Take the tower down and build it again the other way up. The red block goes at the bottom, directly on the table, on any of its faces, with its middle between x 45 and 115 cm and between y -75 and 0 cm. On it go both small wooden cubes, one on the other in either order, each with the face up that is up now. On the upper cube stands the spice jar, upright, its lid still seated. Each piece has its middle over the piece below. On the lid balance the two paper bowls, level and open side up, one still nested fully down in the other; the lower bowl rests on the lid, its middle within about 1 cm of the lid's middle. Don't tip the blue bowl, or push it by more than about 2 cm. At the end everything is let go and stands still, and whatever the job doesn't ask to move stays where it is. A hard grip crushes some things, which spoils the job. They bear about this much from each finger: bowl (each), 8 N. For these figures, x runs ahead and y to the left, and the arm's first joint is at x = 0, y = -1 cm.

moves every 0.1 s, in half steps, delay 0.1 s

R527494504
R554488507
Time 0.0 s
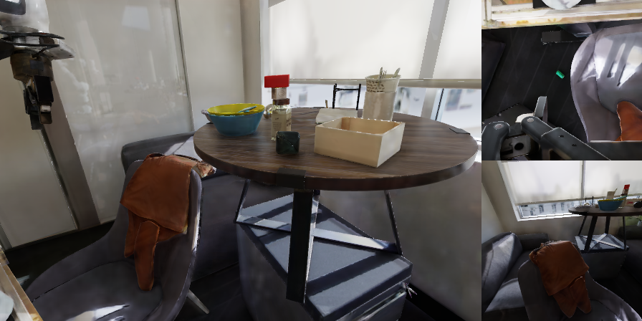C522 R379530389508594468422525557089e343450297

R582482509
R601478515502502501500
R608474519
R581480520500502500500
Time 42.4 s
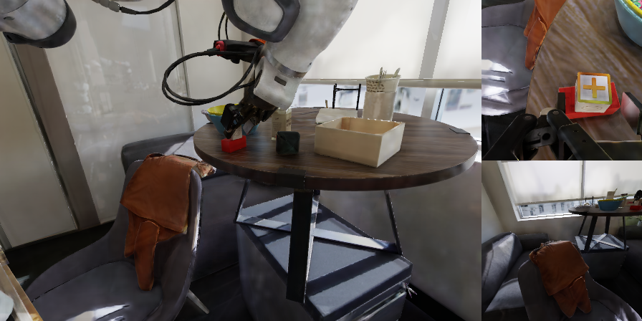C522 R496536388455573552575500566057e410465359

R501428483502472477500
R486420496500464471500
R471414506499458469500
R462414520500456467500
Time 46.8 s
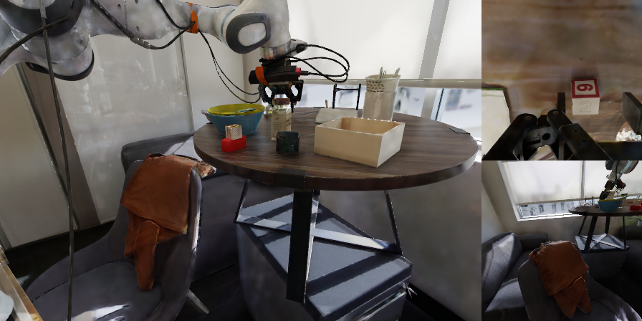C522 R535537450519591537407504538057e414481374

R512488512502498490500
R512486512502498490500
R512488512502498490500
R508490510502498495500
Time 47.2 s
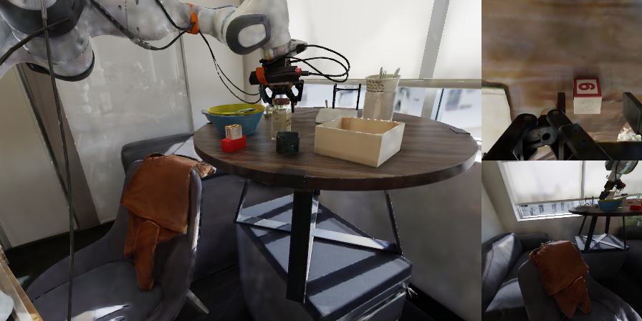C522 R535537450521591537407506537057e414481375

R504494506
R501498503
hold
hold
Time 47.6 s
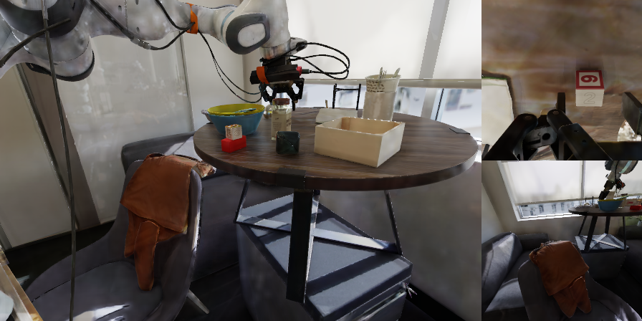C522 R536536451522590538407507537057e414481375

hold
R506516511501504498500
R513530524503506499500
R517542530503506499500
R518550532503506499500
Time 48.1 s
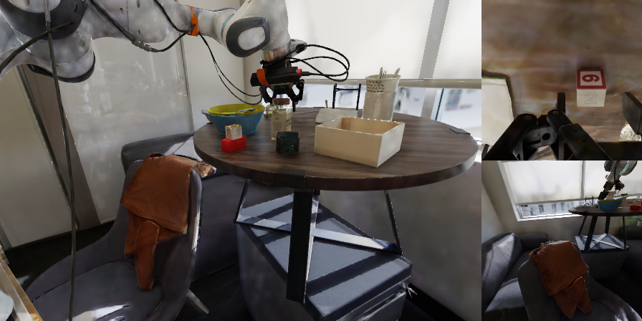C522 R537538453523589539407508537057e414483375

R517542525500506500500
R516532518
R513516510
R511502505
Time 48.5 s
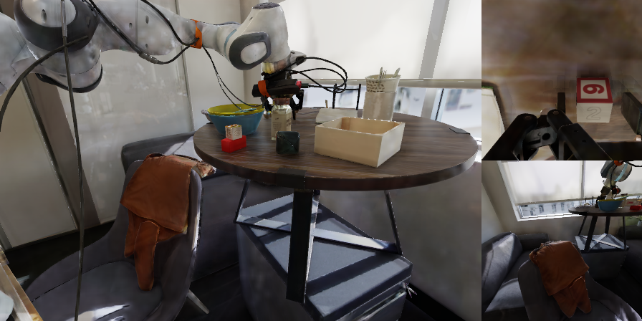C522 R538545457524589539408508537057e416487377

R508496502502504501460
R505494502502504501460
R504494502502504501460
R504496502502504501460
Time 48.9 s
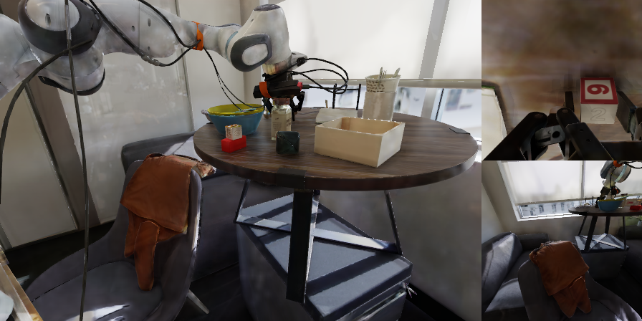C522 R539545457524589539408508538034e417489377

R502498501501504503466
R502500501501504503470
R501502498499502502470
R498502499500500500470
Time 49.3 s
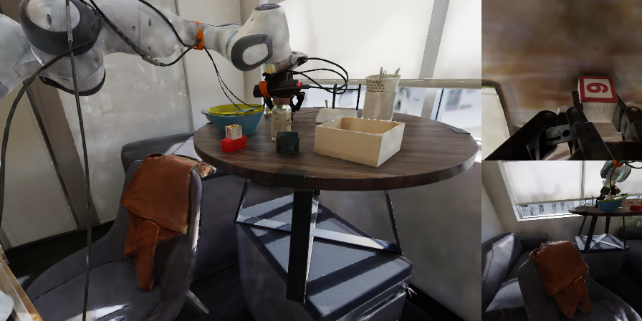C522 R540545457524589539408508540030e417489377

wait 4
R494482493
R492462490500500500490
R478434466499506502490
R465410442499510502490
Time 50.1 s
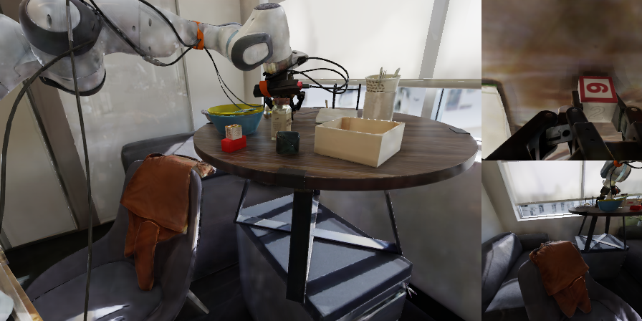C522 R540542457525588540409508540030e416486376

R445396413499514506490
R428392392498518508490
R413398379499518511490
R401408371500520513490e392354420
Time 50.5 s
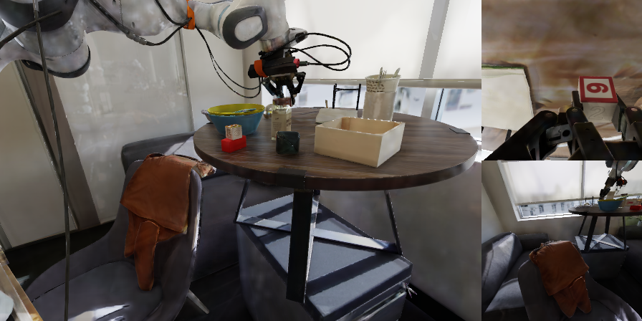C522 R538527449529588538412509546030e410477374

R413446403501514512490e416388429
R411456402503512512490
R411458397502514510490
R412462394501514507490
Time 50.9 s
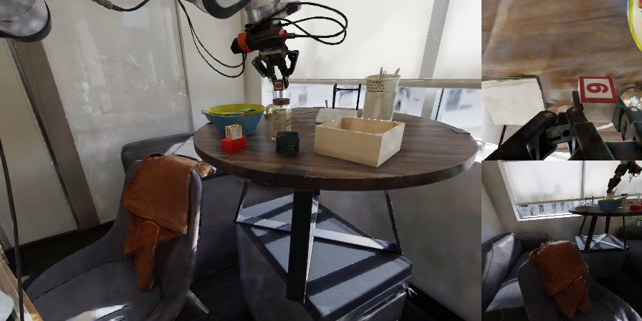C522 R530514434529588536416506553030e400462365

R412462400503514508490
R411470406505512509490
R426486431505508509490
R427496434506506507490
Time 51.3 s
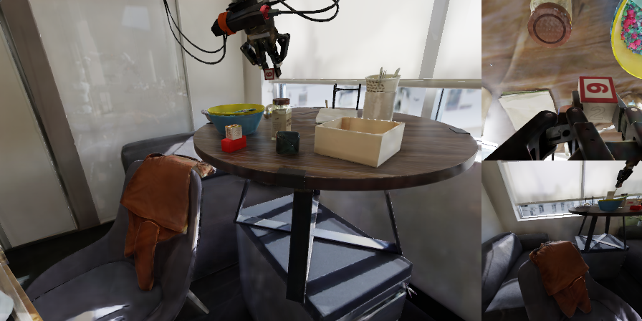C522 R521505420531589533420505560030e390451352

R427502429506508507490
R422502420506508507490
R431506440507504508490
R424514441509504509490
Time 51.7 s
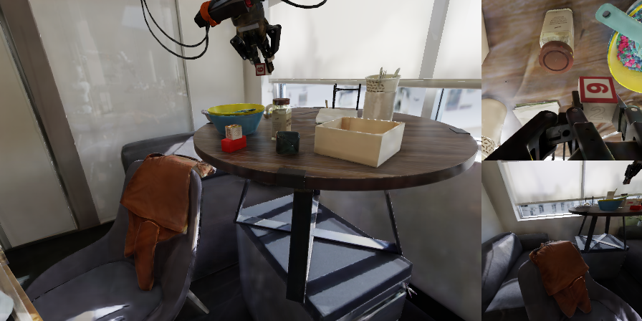C522 R516503411533589531424506564030e386447340

R423526438507504508490
R416534433508506506490
R427530453508502506490
R428542456509500504490e469504389
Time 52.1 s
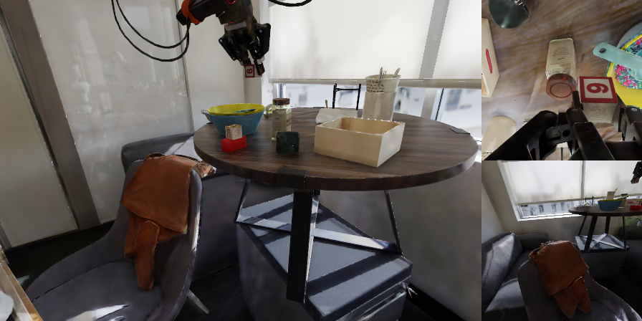C522 R509505401532590530427503568030e383444323

R430556457507500503490
R431572453
R441562464
R448564474
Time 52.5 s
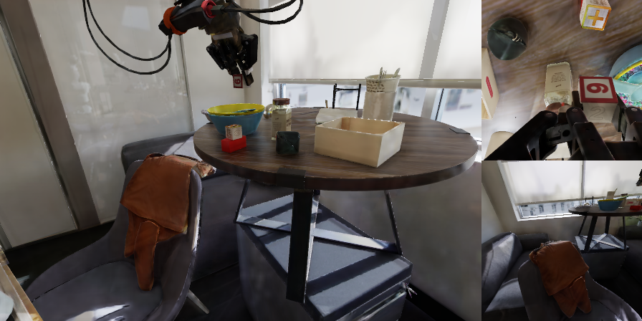C522 R502510394531590531428501570030e380444311

R456560482
R460562486
R466558489
R473552492
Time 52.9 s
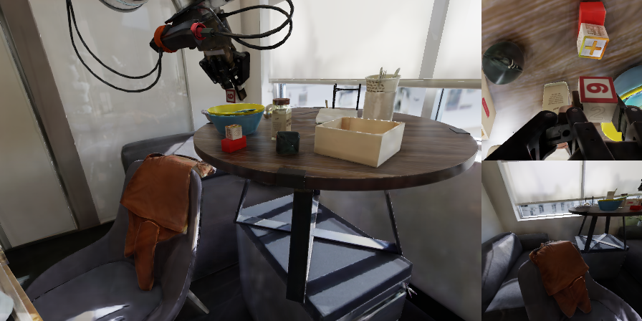C522 R498517391531589532428500569030e378445307

R478544494
R482538496
R484530497
R486530496
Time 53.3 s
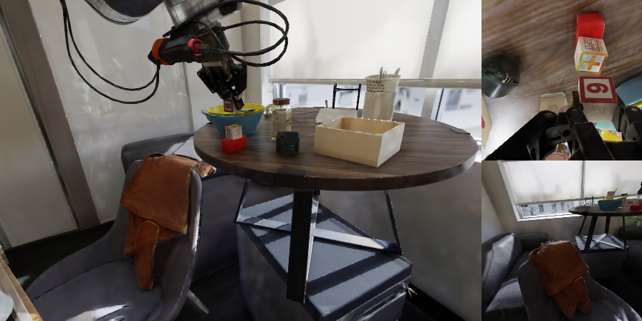C522 R496522391531589533428500569030e378445306

R487532494
R487532494
R490532493
R490532493
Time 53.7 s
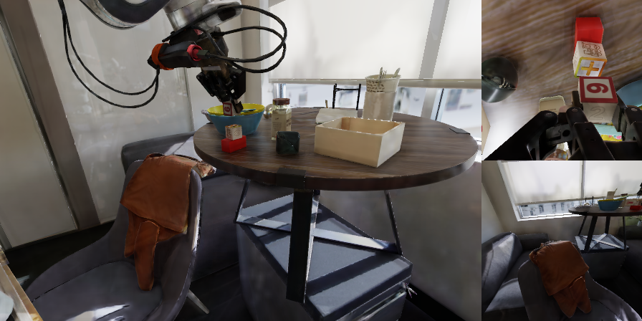C522 R496524391531589533428499569030e378445306

R492528494
R491524496
R493522497
R493520497
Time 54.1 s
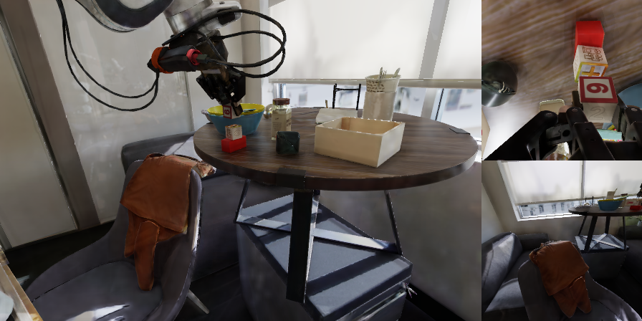C522 R496525391531589533428499570030e378445306

R493520497
R493520497
R493518497
R494510499
R495504502
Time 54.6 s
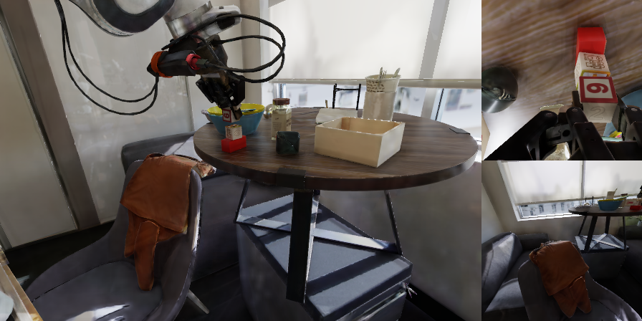C522 R495528390531589532428500569030e378445306

R496498505
R498496504
R499496502
R498496499
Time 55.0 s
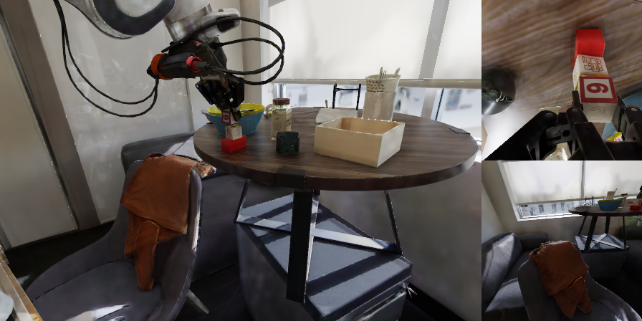C522 R495528391531589533427500569030e378445306

R498496499
hold
hold
hold
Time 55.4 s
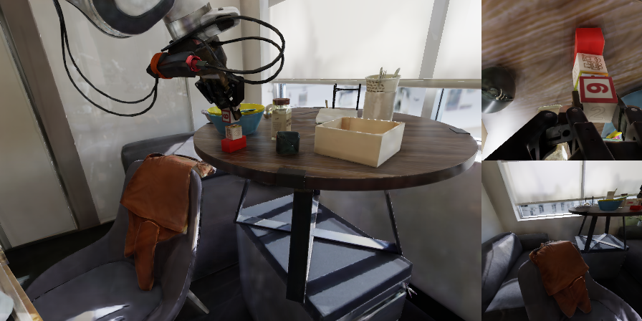C522 R495527390531589533427500569030e378445305

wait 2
R506504505
R515508511
R515510511
R516512509
R516512507
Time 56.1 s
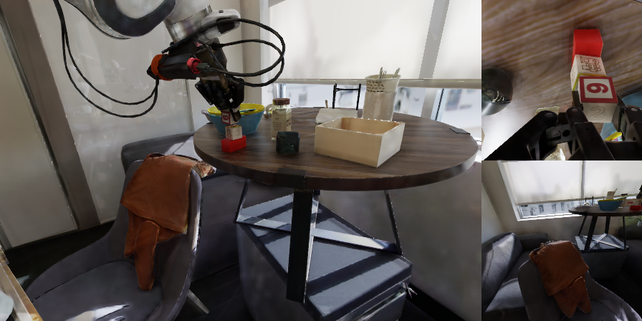C522 R494529391530589533427499568030e379446305

R516514507
R515512507
R513512506
R513508506500502500526
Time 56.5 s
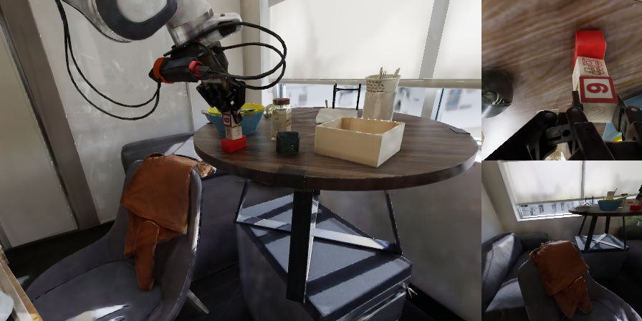C522 R495530391530589533427500568030e379445306

R510506507500502500526
R510504507502502501527
R510504507503502499519
R511504505501502498510
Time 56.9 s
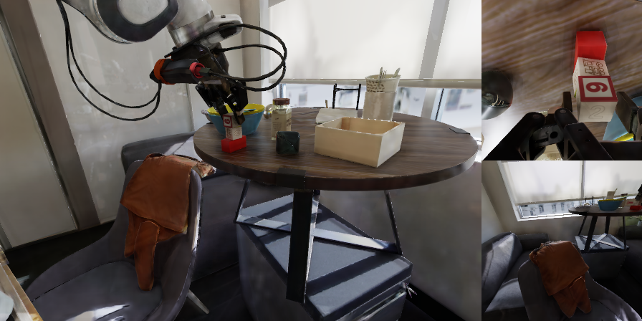C522 R495530391530589533427500568051e380445307

R507502503
R506502501
hold
R503496499
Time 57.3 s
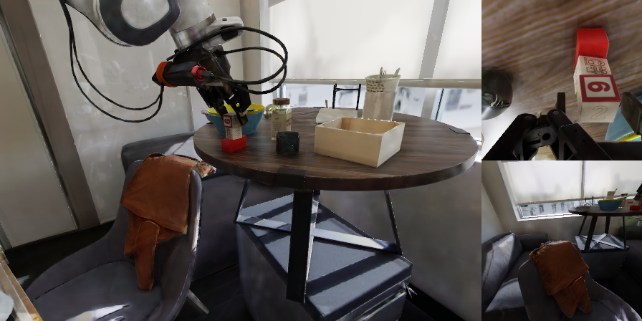C522 R496531392531589533427500569057e380445309

R501494498
R501496498
hold
R493484492499502502500
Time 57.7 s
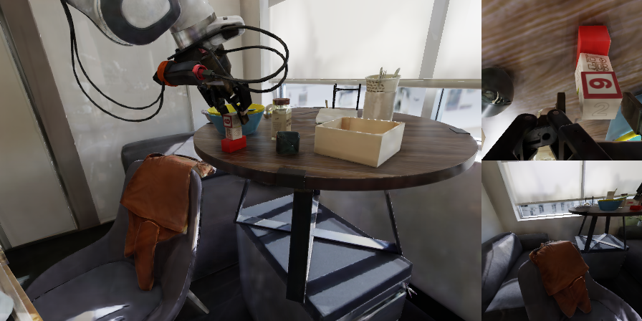C522 R497531392531589533428500569057e380445309

R487468485
R492456490499520502500
R494450493500534504500
R502456501498546505515
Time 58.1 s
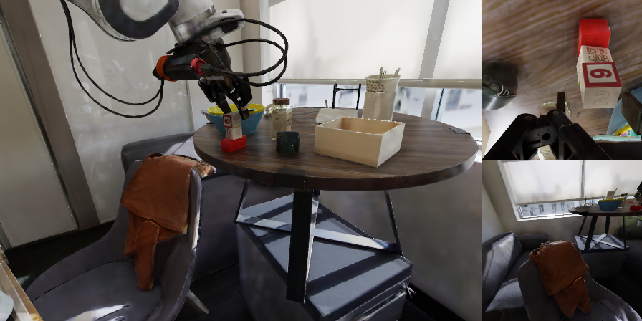C522 R497527392533588533430500572057e379445309

R511464509497552507515
R521472512495556506513
R531480514493558506500
R537484515491558505500
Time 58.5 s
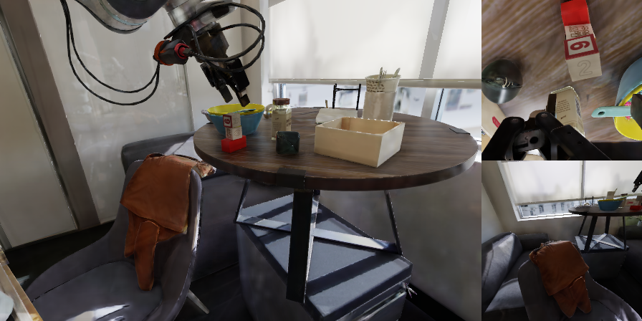C522 R499521395538589527449496586072e377444313

R539486516489558504500
R541486516489560504500
R543484517489560504500
R543484517492560503500
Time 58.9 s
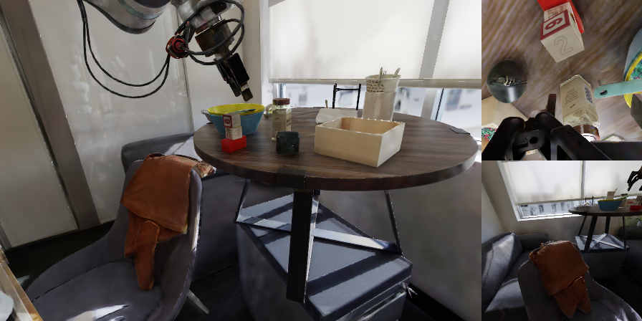C522 R503518400541590514476495597072e380444324

R545482516492560503500
R546484515490560502500
R546482515490562502500
R547484517490562502500
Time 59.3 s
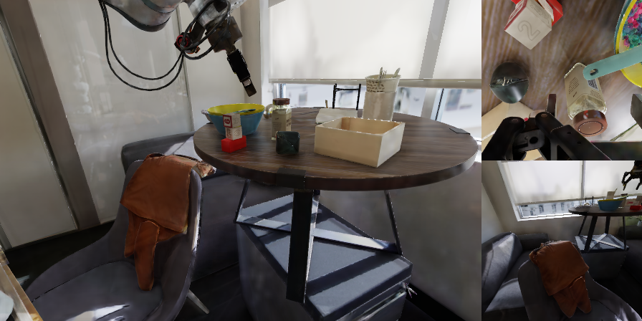C522 R508516404541591504500495600072e383445333

R546484519491562500500
R536490512493546501500
R532492512495542502500
R529494509497540503500
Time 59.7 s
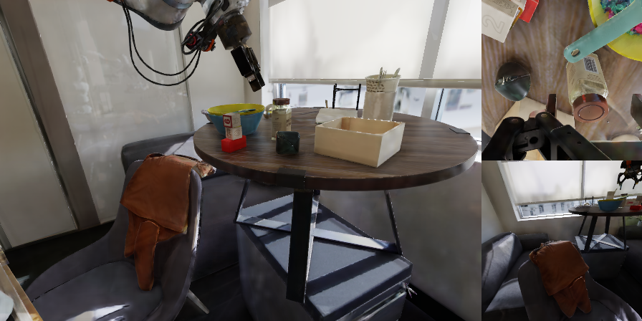C522 R513515408541591492524498597072e388448345

R527492504497540503500
R522492499497532503500
R521496498497530503500
R520500496497530503500
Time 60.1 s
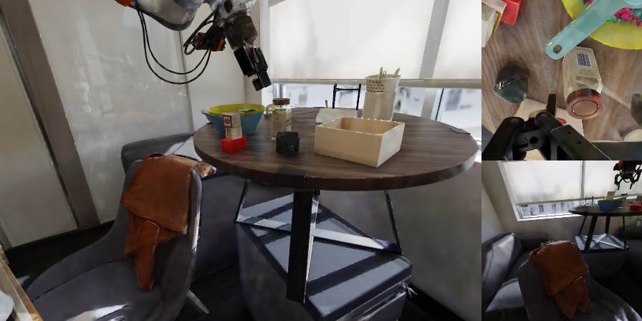C522 R516515411538591486538498592072e391452353

R519502493497530503500
R519504491497532503500
R519502491497530501500
R513500491497524501500
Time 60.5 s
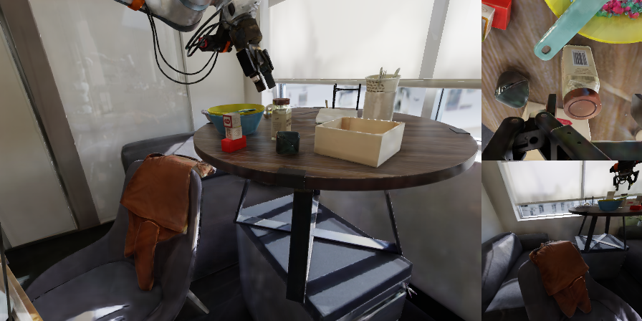C522 R519516412536592482548499588072e394455357

R509496489497516501500
R504494486497512501500
R500492485497512501500
R499492482498510504500
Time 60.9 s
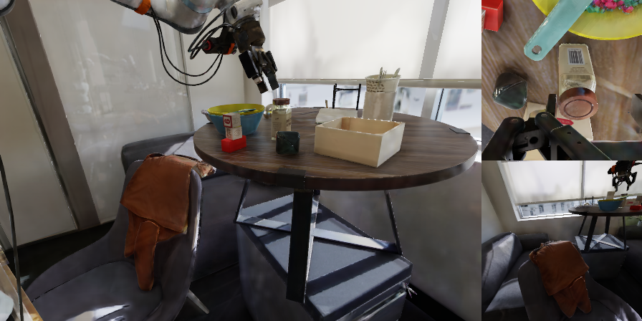C522 R520517413536591481550499586072e395456360

R498492481498510504500
R500494487499508502500
R500496491
hold
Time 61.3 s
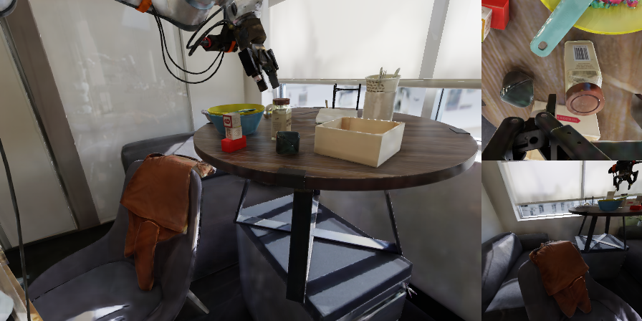C522 R520516411534592479554500584072e396457360

hold
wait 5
R512522492
R525546483
R532566479
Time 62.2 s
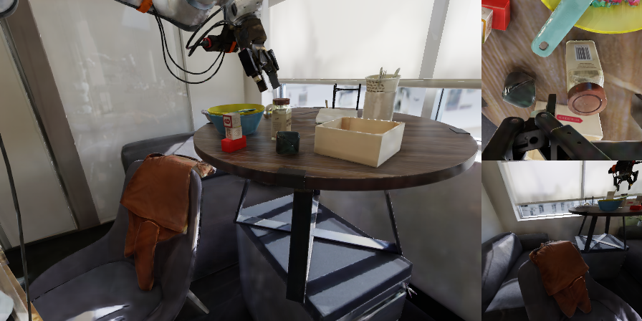C522 R520517410533592478555500584072e396457360

R536578479
R533580485
R527576488
R520562494503494497500
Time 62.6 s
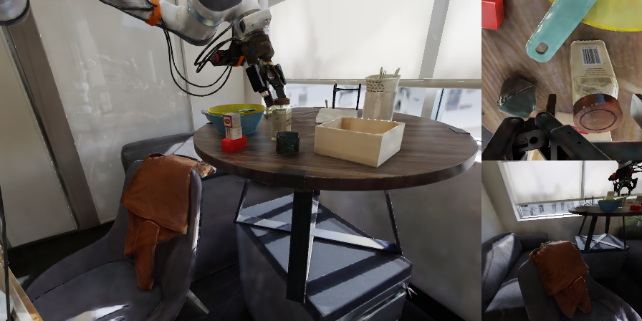C522 R524527407532592476557502582072e399459362

R514548498503494497500
R508530502503494497500
R505516502503494497500
R503508503503494497460
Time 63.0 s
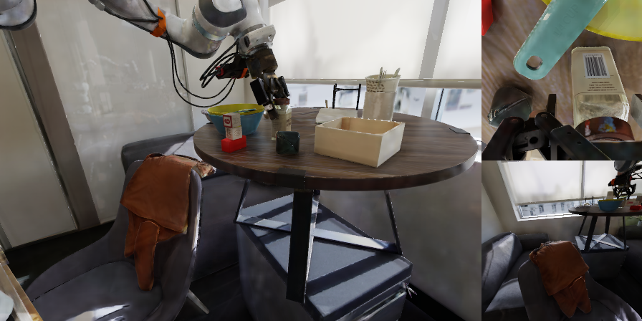C522 R526534406533591476556502583072e400461363

R503504503505494498460
R503504503505494498460
R503504503505494498460
R500504500503496499460
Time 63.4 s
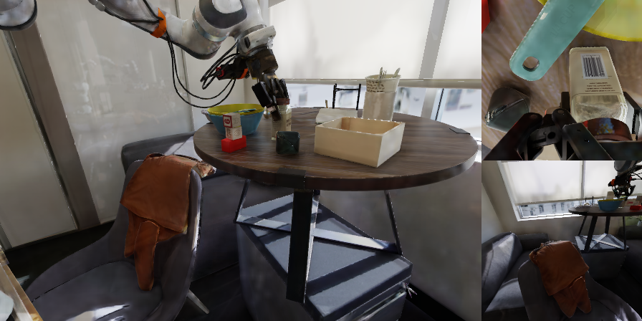C522 R527533406534591477556501583045e400461363

R496504498502496501460
R494506499502498501460
R494506499501498503460
R494506499
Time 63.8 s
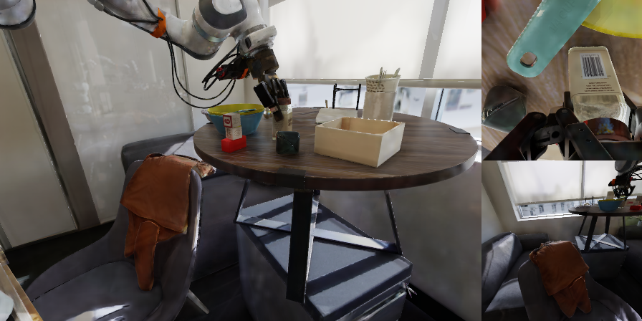C522 R527533406535591478555500584045e400460363

R494506499
R494506499
R494506499
R494482499
R494460499
R492428490499484502490
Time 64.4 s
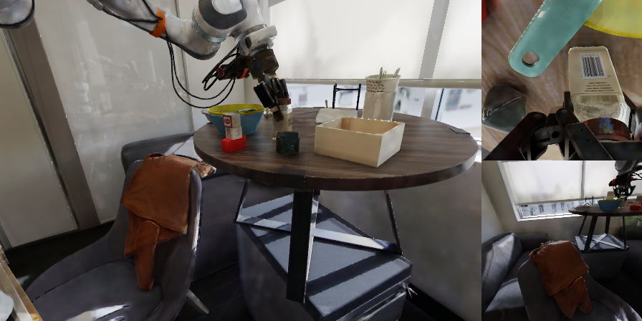C522 R527533406534591479554499584045e399460362

R489396480497468501490
R481376465498458499490
R473370448498452499490
R462378434498450499490
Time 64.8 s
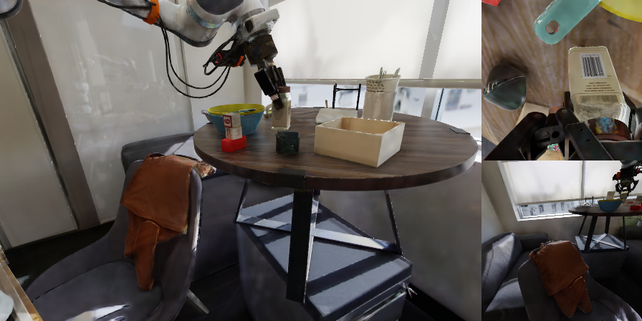C522 R526522404536592486538500592045e396455355

R454388428499448497490
R442400430498448495490
R433408434498448495490
R421422446499448493490
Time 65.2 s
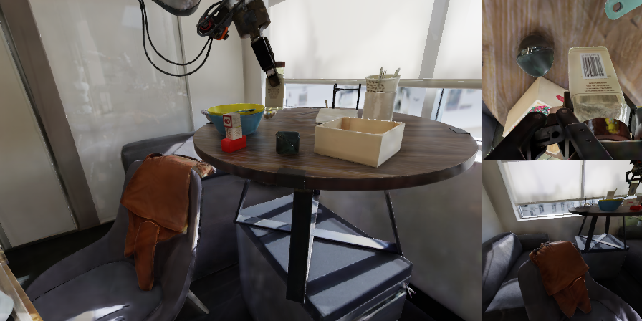C522 R520510395537593494517500599045e389448342

R414432458501448494490
R431446473501460494490
R426460484502462492490
R427470491500462491490
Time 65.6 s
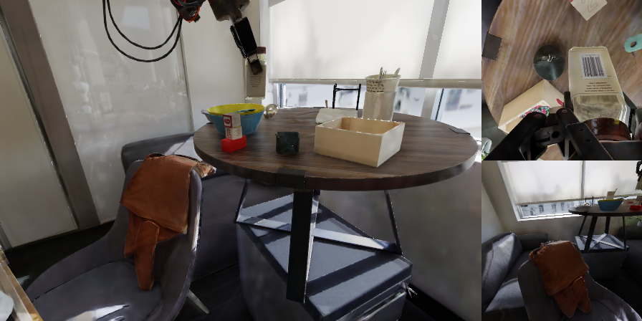C522 R508503389536593503493499600045e381444326

R438476496498466490490e452498427
R450486499500468491490e459500440
R465494499499472488490
R477500496499476488490
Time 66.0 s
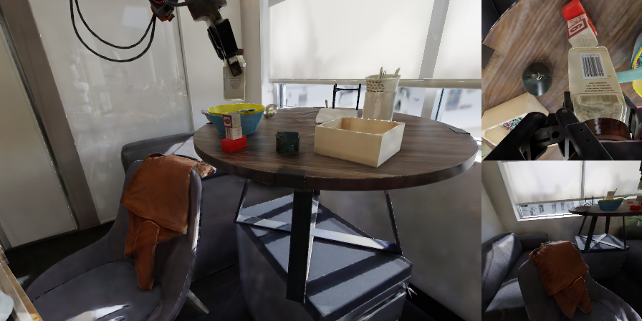C522 R497504390535593511475498597045e375443315

R490496493498484490490
R504494491498492490490
R514490489499496488490
R520488489499500488490
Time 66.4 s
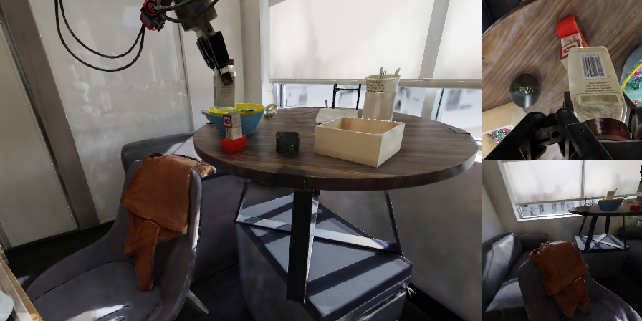C522 R491509391533593515466497594045e373444311

R525484489497500488490
R526482487496502489490
R528482486496502489490
R528480486498502490490
